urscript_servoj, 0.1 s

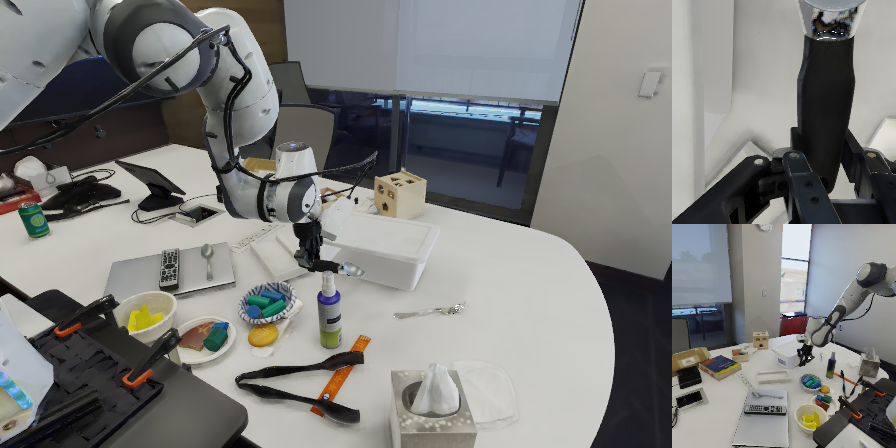R joints -35 53 20 -108 -40 165 -87, 629 -113 92, 19 3 -98, -96 -19 -19, 30. Camera -55 -620 655, 75 47 -47, 52 -85 -3
servoj([-0.6090, 0.9229, 0.3564, -1.8776, -0.6992, 2.8787, -1.5223])
rq_move(169)

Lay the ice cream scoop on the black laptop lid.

servoj([-0.4673, 0.7648, 0.3029, -2.0641, -0.7005, 2.9233, -1.2446])
rq_move(254)
